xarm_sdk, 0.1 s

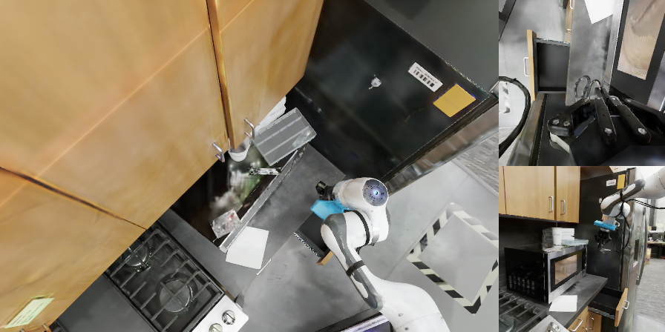R 580 -27 319, 22 13 -97, 82 51 25, 7. Camera 437 300 1589, 26 -10 -96, -37 -93 0
arm.set_servo_cartesian([580.4, -27.3, 319.1, 165.5, 0.3, 121.5])
arm.set_gripper_position(70)

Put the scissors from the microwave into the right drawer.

arm.set_servo_cartesian([561.4, -36.6, 287.2, 165.9, 0.3, 121.7])
arm.set_gripper_position(3)
